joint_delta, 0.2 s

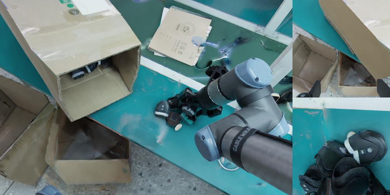R joints -68 -94 -140 -22 103 49, 420 -207 47, 15 31 -94, -39 -85 -34, 73. L joints -45 -52 -110 -86 71 42, 368 361 419, 48 2 -88, 0 -100 -2, 88. Camera 97 -16 756, 47 -5 -88, -6 -100 3

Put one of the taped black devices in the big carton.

R500496500503500500459
